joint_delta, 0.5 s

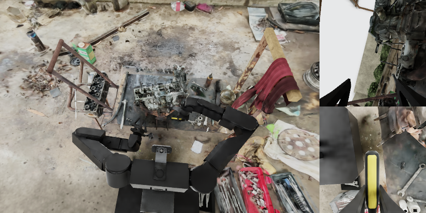R joints -101 40 97 -104 -105 19 76, 379 -97 189, -9 27 -96, 99 -12 -12, 18. L joints 58 -52 -97 142 -44 19 -81, 338 138 211, 97 -19 15, 10 -26 -96, 64. Camera -180 -4 1205, 54 4 -84, 9 -100 1

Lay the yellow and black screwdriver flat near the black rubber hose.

R465389528546476570475482 L435589509495406342491502
